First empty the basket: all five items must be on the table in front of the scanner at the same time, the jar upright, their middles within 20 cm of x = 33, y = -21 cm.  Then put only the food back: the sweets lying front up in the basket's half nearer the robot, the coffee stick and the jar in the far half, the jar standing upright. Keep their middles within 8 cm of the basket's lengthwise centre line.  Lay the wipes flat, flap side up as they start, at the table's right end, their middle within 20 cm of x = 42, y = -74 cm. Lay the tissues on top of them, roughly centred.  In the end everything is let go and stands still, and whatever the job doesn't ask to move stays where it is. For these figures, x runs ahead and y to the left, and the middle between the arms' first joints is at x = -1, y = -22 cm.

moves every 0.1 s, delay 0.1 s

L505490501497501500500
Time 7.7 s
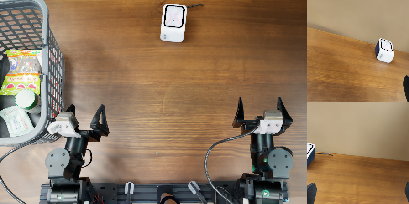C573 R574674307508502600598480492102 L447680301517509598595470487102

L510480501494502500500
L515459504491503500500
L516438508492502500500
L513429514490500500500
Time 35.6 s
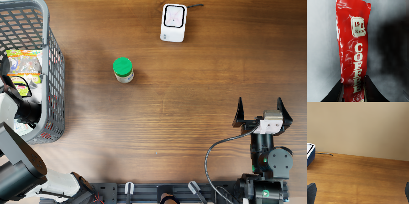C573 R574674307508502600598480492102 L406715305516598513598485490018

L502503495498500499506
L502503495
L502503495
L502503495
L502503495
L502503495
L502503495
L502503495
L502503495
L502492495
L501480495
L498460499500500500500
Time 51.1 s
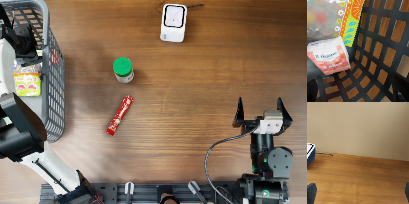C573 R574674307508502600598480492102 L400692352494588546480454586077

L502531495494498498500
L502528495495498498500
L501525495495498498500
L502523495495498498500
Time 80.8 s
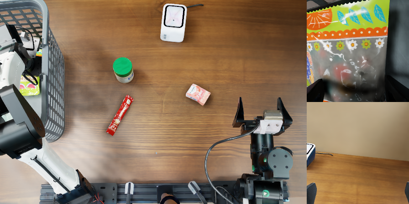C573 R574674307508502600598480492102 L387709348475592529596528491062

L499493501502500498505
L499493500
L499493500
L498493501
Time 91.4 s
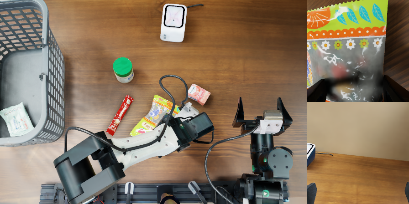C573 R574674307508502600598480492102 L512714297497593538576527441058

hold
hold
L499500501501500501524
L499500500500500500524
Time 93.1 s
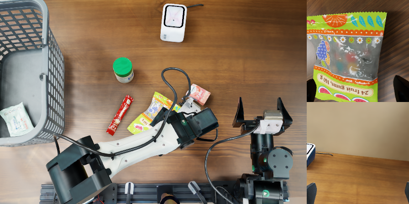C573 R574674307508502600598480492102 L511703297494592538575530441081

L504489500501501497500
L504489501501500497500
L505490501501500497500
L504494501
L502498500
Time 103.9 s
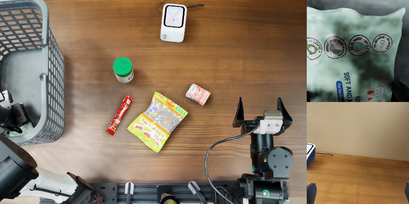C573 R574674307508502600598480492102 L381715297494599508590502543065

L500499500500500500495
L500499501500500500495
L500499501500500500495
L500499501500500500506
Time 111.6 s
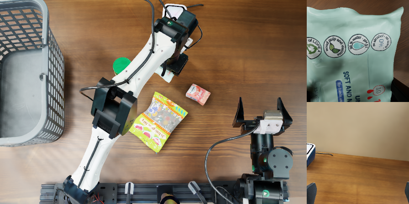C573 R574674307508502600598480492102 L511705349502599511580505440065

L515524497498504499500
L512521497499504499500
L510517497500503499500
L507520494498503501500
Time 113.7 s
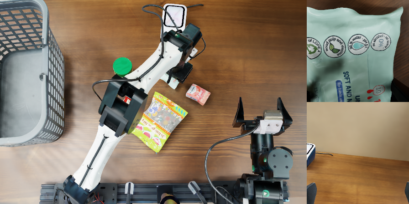C573 R574674307508502600598480492102 L517721349505599509577502436065

hold
hold
L500499501500500500524
L500500501500500500524
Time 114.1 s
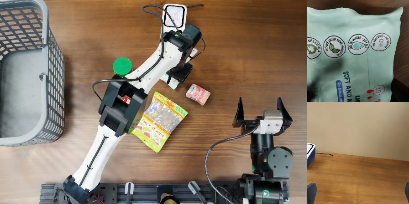C573 R574674307508502600598480492102 L517721348505599509577502436071

L500499501501500500513
hold
hold
hold
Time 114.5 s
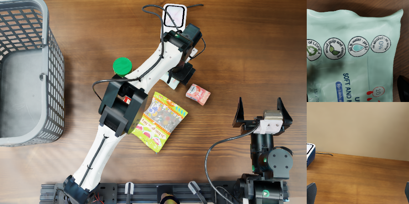C573 R574674307508502600598480492102 L517721349505599509577502436089

L499489500
L499478500
L501459502
L505442507504500498500
L506442495507501499506
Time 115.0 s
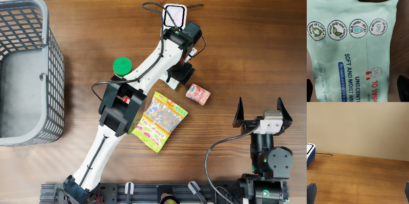C573 R574674307508502600598480492102 L515715347503600506577502436089

L505453479507501502506
L500464462506501505506
L498460461509500504500
L496461471510499502500
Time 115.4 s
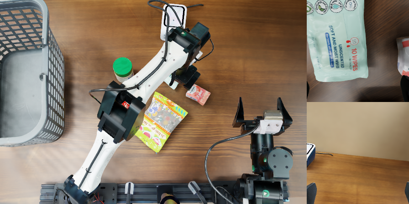C573 R574674307508502600598480492102 L517706336498600507574506432097

L492465473511498501500
L489471471511498502500
L488473466510498502500
L489473465511499501500
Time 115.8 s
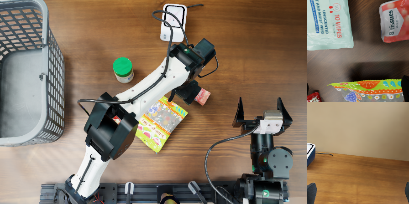C573 R574674307508502600598480492102 L516701326495599512572512432097

L488474466512498500500
L487476467512498500500
L487479469512498500500
L488482473511498499500
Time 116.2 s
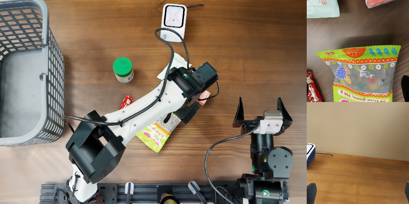C573 R574674307508502600598480492102 L513698312494598519570518431097

L488484478510498499500
L491484488509497498500
L493489494508497498500
L495494497507497498500
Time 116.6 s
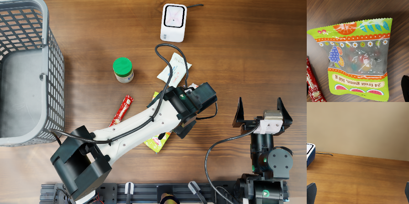C573 R574674307508502600598480492102 L510697303493597525568523431097

L494497496506498498500
L495495496506498498500
L496492498506498498500
L498491501506498497500
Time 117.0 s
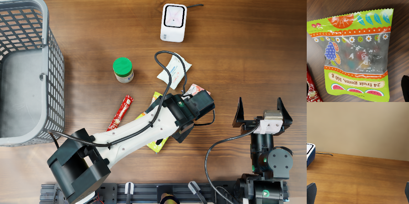C573 R574674307508502600598480492102 L509700301492596526568524431097

L498493503506498497500
L498494503505498497500
L498494503505498498500
L498491503505498498500
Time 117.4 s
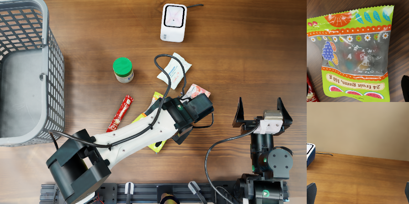C573 R574674307508502600598480492102 L508702300492596527568525431097

L499489503505498498500
L499488503505498497500
L499488504504498497500
L499488503504498497500
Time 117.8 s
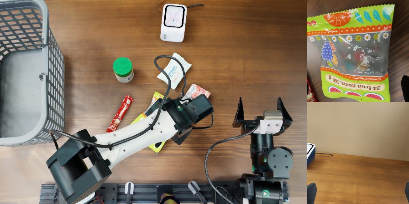C573 R574674307508502600598480492102 L508703300492596528568525431097

L499487504504498497500
L499489503504498498500
L499493502503499499500
L499498501
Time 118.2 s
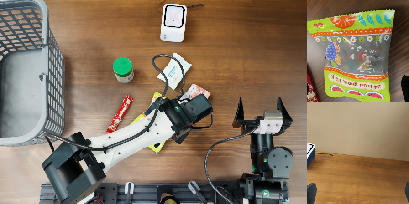C573 R574674307508502600598480492102 L508700301494595530570526433097

hold
hold
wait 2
L501512501
L502523501
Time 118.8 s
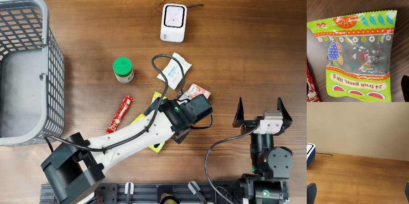C573 R574674307508502600598480492102 L508700301494595532570526434097

L499531499
L497533498498500503500
L496532498497500504500
L496530498496500504500
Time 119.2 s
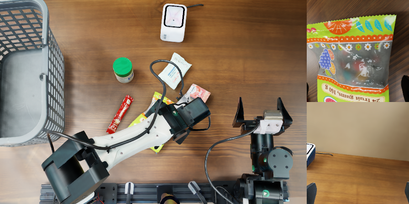C573 R574674307508502600598480492102 L509706301498594534571525434097

L496527498497500504500
L496524498497500504500
L496521498497500504500
L496519498497500504500
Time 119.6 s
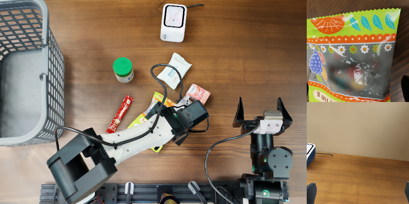C573 R574674307508502600598480492102 L509711301497594533571526434097

L496517498497500504500
L496516498497500504500
L496514498497500503495
L497513498497500503495
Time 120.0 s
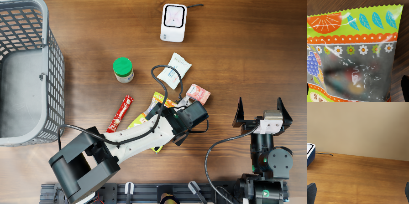C573 R574674307508502600598480492102 L509712301497594533571526434096

L497512498497500503490
L497512499497500503491
L498509499498500502495
L499505499
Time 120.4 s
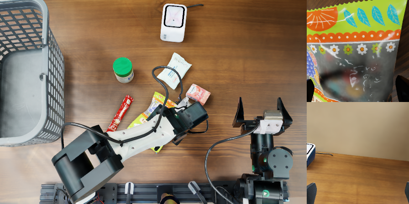C573 R574674307508502600598480492102 L508715301495595532570526434085

L500502500
hold
L500502499499501501495
L500501499499501500495
L500501499499501500490
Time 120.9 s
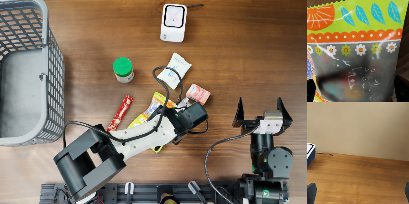C573 R574674307508502600598480492102 L508716301494595531570526434081

L500500500500500500490
L500500500500500500490
L500499500500500500493
L500499500500500500495
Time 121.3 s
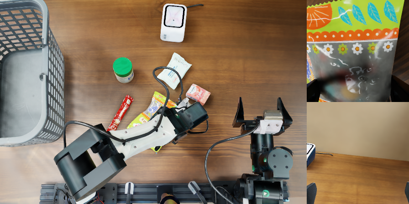C573 R574674307508502600598480492102 L508716301494595531570526433071

hold
hold
hold
hold
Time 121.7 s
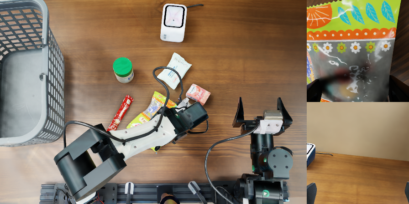C573 R574674307508502600598480492102 L508716301494595531570526433068

L500500500500500500495
L500500500500500500495
L500500500500500500492
L500500500500500500493
L500500499500500500495
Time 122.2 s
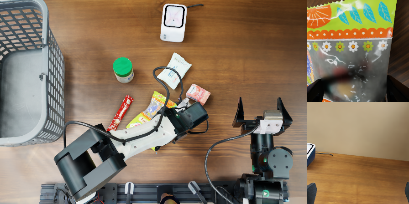C573 R574674307508502600598480492102 L508716301494595531570526433063

hold
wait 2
L500500500500500500495
L500500500500500500505
hold
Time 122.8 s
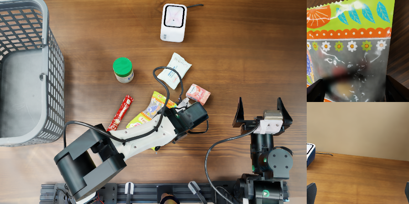C573 R574674307508502600598480492102 L508716301494595531570526433060

L500500500500500500505
hold
hold
hold
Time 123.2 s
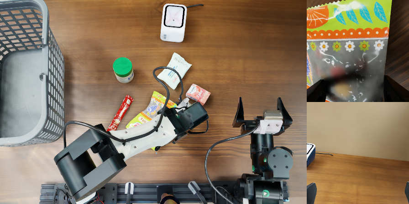C573 R574674307508502600598480492102 L509716301494595531570526433058

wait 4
L499499500
L499498500
L499497500
L500495500
L500494500
L501493501
L501492501
L502490501
L503490502
L504490503
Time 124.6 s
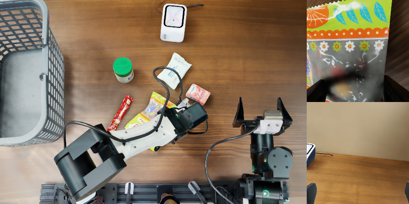C573 R574674307508502600598480492102 L508716300493595530569527433058

L504490504
L505490504
L505490503
L505490504502500497500
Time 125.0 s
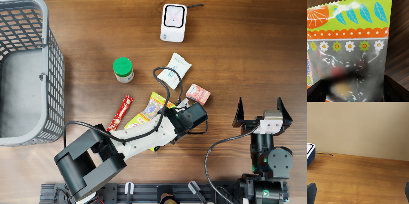C573 R574674307508502600598480492102 L507716300492595530569527433058

L506491504502500497500
L506491504502500497500
L505492504
L502494503
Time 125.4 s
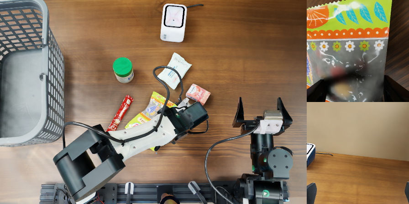C573 R574674307508502600598480492102 L508714300494595530569526433058

L501497502
hold
hold
hold
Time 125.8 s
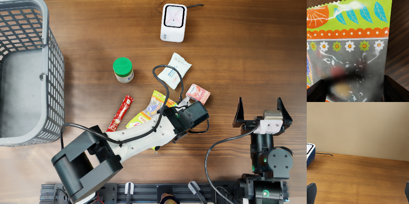C573 R574674307508502600598480492102 L509713301495595531570526433058

hold
L499489501
L500477501
L500458504
L500444507503500498500
L493437514506499499500
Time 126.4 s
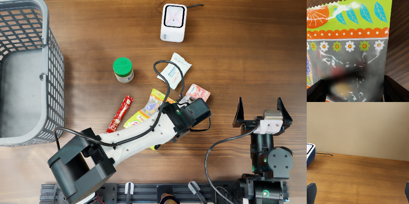C573 R574674307508502600598480492102 L508705300493595529569526433058

L485437520508499500500
L475440524510498502500
L470441525511499503500
L467441525511499504500
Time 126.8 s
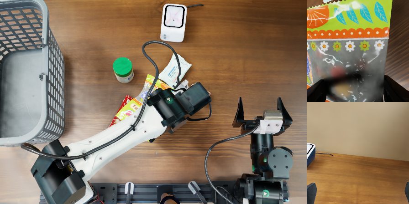C573 R574674307508502600598480492102 L503683304493593535570530436058

L466440525511499505500
L464441524511499505500
L463442523512499505500
L459444521511498505500
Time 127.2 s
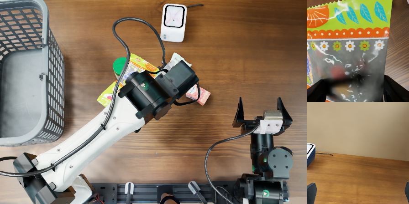C573 R574674307508502600598480492102 L492663310489589544571538441058

L456445520511498505500
L452449519510497505500
L449451517510497505500
L451462513507496505500
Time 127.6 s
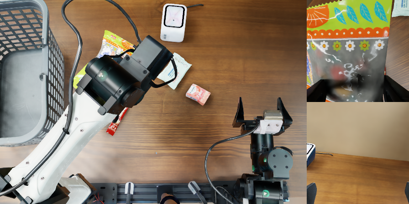C573 R574674307508502600598480492102 L478644316486584553573544449058

L455471509505496505500
L459479507503496505500
L472487506502498504500
L471490505501497503500
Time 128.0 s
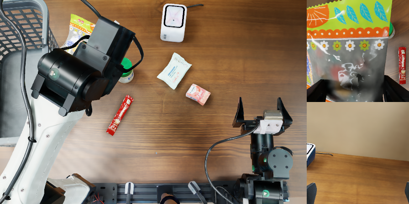C573 R574674307508502600598480492102 L463633318481580557576549457058

L466491503500496502500
L459490503500495502500
L470492502500497501500
L471495501499497500500
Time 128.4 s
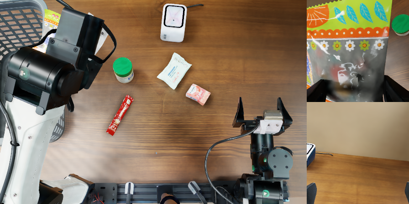C573 R574674307508502600598480492102 L451629319475579557578551463058

L468499501498496499500
L461500500498494499500
L473500500499497499500
L473502501499497498500
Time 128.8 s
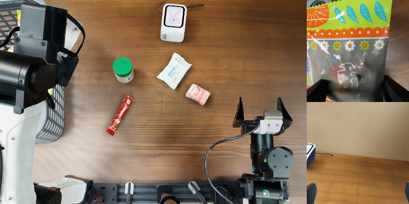C573 R574674307508502600598480492102 L439628318471579554581550470058

L470505502499496497500
L462508502498494497500
L474510502497497497500
L475517503496497496500
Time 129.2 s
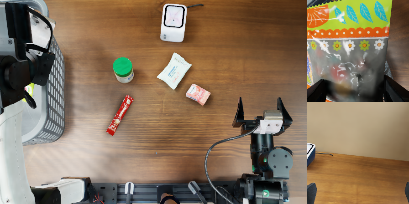C573 R574674307508502600598480492102 L426627317468579552584549478058

L473523504496496495500
L466528503495494495500
L476524503495496495500
L479528503495497494500
